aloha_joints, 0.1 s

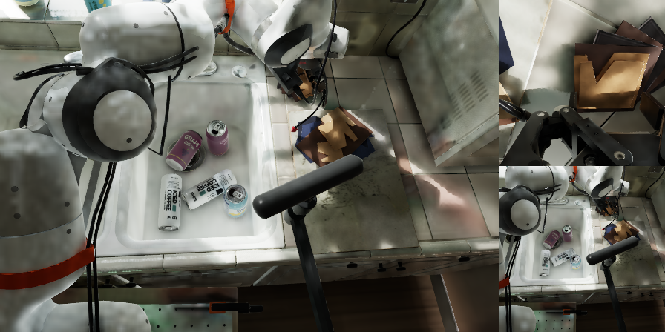R joints 4 50 -53 -83 40 131 8, 632 -465 26, 14 -28 -95, 89 46 0, 71. Camera 29 -212 740, 42 -11 -90, -1 -99 11
[0.073, 0.871, -0.923, -1.448, 0.693, 2.293, 0.142, 0.81]

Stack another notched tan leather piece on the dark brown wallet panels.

[0.082, 0.849, -0.933, -1.451, 0.676, 2.276, 0.143, 0.99]
